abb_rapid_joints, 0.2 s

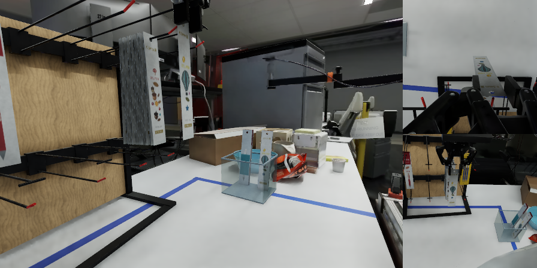R joints 15 -28 4 -134 1 105 13, 381 135 396, -2 0 -100, -9 100 0, 33. Camera 191 398 267, 54 -83 -13, -84 -54 -2
MoveAbsJ [15.0,-27.9,3.9,-133.8,1.3,105.4,12.7], vmax, fine, tool0;
g_MoveTo 32.7;

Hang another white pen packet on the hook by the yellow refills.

MoveAbsJ [14.9,-26.2,4.1,-132.5,1.1,106.5,12.8], vmax, fine, tool0;
g_MoveTo 0.3;
